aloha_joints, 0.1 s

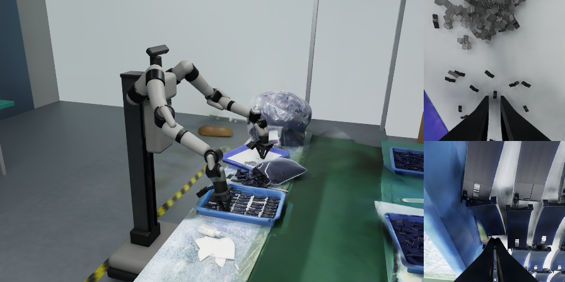R joints -42 39 -39 -50 -127 -51 6, 501 -415 28, 26 -7 -96, 2 100 -7, 2. L joints -31 34 -32 -77 -48 -17 -78, 516 223 25, 0 1 -100, -83 56 0, 11. Camera 906 -1720 836, -32 88 -34, 94 34 0
[-0.539, 0.594, -0.565, -1.341, -0.831, -0.295, -1.356, 0.12, -0.730, 0.675, -0.674, -0.874, -2.217, -0.898, 0.104, 0.02]

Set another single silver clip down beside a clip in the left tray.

[-0.537, 0.586, -0.564, -1.328, -0.833, -0.306, -1.353, 0.13, -0.755, 0.648, -0.706, -0.813, -2.219, -0.871, 0.125, 0.02]
